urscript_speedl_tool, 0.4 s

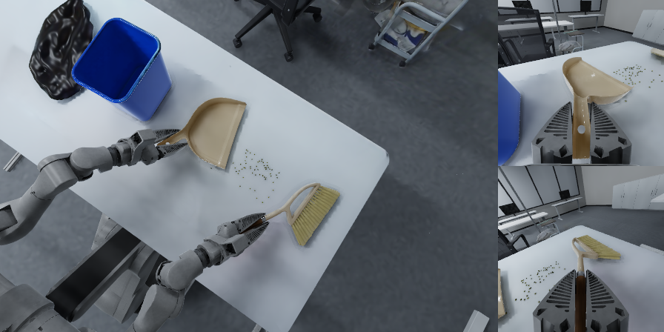R 45 1028 15, 71 56 43, 38 20 -90, 23. L -242 1058 296, 63 67 40, 52 2 -86, 45. Camera 1104, 0 98 18, 100 0 0

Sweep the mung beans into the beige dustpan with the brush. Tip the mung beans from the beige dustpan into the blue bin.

speedl(in_tool([0.052, -0.027, -0.045, 0.23, -0.30, 0.37]), a=5) # right
rq_move(255) # right
speedl(in_tool([-0.058, -0.052, -0.075, -0.24, -0.05, 0.26]), a=5) # left
rq_move(255) # left
